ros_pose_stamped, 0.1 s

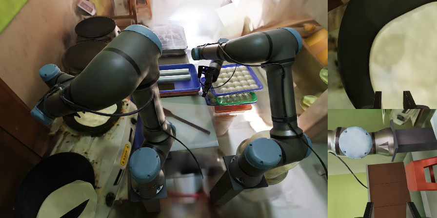R 418 -116 236, -85 50 -12, 7 -11 -99, 40. L 365 569 208, 7 -3 -100, 76 -64 7, 28. Camera -260 182 1013, 60 -6 -80, -10 -99 0
right_pose: {position: {x: 0.4175, y: -0.1159, z: 0.2357}, orientation: {x: -0.661, y: -0.351, z: 0.346, w: 0.566}}
right_gripper: {position: 0.0403}
left_pose: {position: {x: 0.3650, y: 0.5688, z: 0.2084}, orientation: {x: 0.906, y: 0.422, z: 0.025, w: 0.029}}
left_gripper: {position: 0.0278}

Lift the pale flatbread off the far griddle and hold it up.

right_pose: {position: {x: 0.4371, y: -0.1278, z: 0.2626}, orientation: {x: -0.647, y: -0.308, z: 0.309, w: 0.625}}
right_gripper: {position: 0.0397}
left_pose: {position: {x: 0.3651, y: 0.5686, z: 0.2085}, orientation: {x: 0.906, y: 0.422, z: 0.026, w: 0.029}}
left_gripper: {position: 0.0276}
